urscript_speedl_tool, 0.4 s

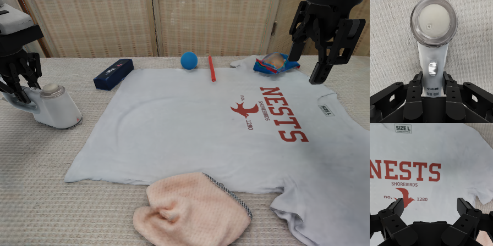R 219 177 341, 0 100 -1, 1 -1 -100, 85. L -404 268 421, -3 100 -1, -26 -2 -97, 29. Camera 346, -2 67 74, 100 3 0

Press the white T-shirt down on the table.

speedl(in_tool([0.000, 0.000, 0.000, 0.00, 0.00, 0.00]), a=5) # right
rq_move(0) # right
speedl(in_tool([-0.001, 0.000, 0.018, 0.00, -0.01, 0.00]), a=5) # left
rq_move(255) # left
